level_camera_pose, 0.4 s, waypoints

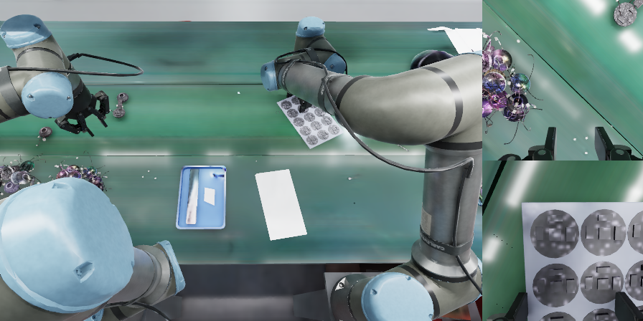R 211 865 671, 5 99 -10, 46 -11 -88, 80. L -391 682 443, 0 100 0, 70 0 72, 38. Camera 872, 1 89 45, 100 -1 0
R553716418505599490546489412080 L402670361500600500570500572038

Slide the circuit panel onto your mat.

R557716412505599491546489412080
